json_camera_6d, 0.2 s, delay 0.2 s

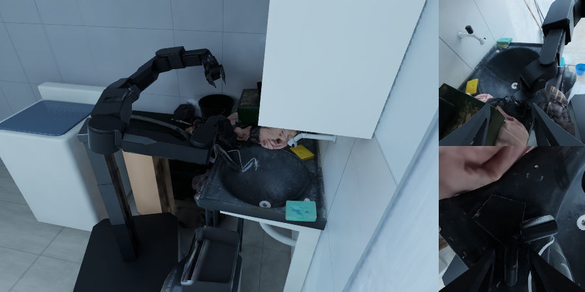R 58 -6 1436, 25 66 70, 64 43 -63, 39. L 2 -319 1354, 35 82 -45, -92 39 -2, 49. Camera 826, 0 -83 -56
{"right": {"position": [0.058, -0.006, 1.436], "rotation": [0.721, -0.615, 0.319, 0.644, 0.427, -0.634], "gripper": 0.039}, "left": {"position": [0.002, -0.319, 1.354], "rotation": [-0.160, -0.426, -0.891, -0.923, 0.385, -0.018], "gripper": 0.049}}

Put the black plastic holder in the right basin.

{"right": {"position": [0.055, 0.002, 1.441], "rotation": [0.728, -0.602, 0.326, 0.643, 0.435, -0.631], "gripper": 0.000}, "left": {"position": [0.002, -0.319, 1.354], "rotation": [-0.160, -0.426, -0.890, -0.923, 0.385, -0.018], "gripper": 0.050}}
